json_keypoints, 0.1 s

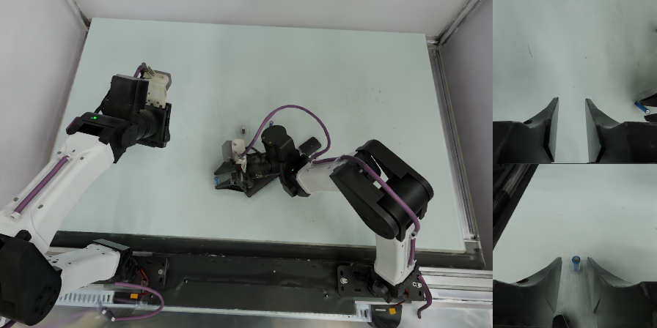R 232 96 42, -17 95 -25, 98 18 0, 34. L 313 240 126, 57 -12 -81, -20 -98 0, 33. Camera -27 21 821, 36 1 -93, 5 -100 1
{"right": {"points": [252.2, -18.1, 71.7, 205.2, 91.6, 42.0, 258.1, 101.1, 41.9]}, "left": {"points": [244.9, 254.2, 224.1, 307.7, 214.0, 126.4, 318.6, 266.2, 126.5]}}

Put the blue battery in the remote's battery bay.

{"right": {"points": [253.1, -18.2, 72.7, 206.4, 91.7, 43.1, 259.6, 101.0, 43.1]}, "left": {"points": [244.8, 254.1, 224.2, 307.6, 213.7, 126.5, 318.7, 266.5, 126.6]}}
